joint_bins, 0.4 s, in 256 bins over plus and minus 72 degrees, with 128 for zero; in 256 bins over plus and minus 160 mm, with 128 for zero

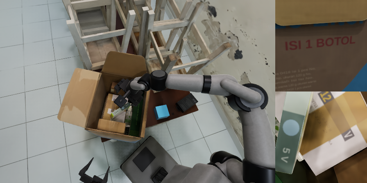R joints -103 39 -92 -87 41 15 -55, 521 -67 391, 12 33 -94, 97 15 17, 89. L joints 41 37 38 -127 49 0 -84, 372 226 266, 35 -93 10, -93 -36 0, 89. Torso joints 699. Base. Camera 346 99 1068, 22 -32 -92, -68 -72 9

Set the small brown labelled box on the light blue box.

128 114 130 152 94 101 109 255 128 128 128 128 128 128 128 252 128 128 128 128
